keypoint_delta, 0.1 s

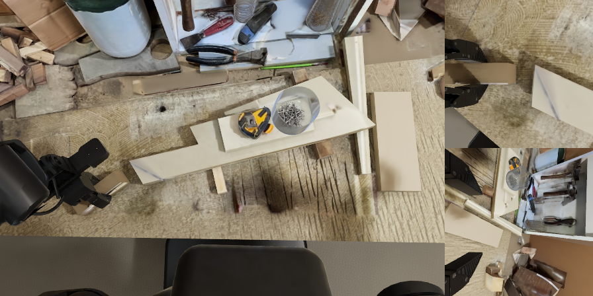R 456 606 110, -29 57 76, 93 -2 37, 108. L -357 824 91, 2 100 -1, 61 -2 -79, 40. Camera 854, -4 97 25, 100 4 0

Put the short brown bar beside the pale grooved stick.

L500459502476501535524499473
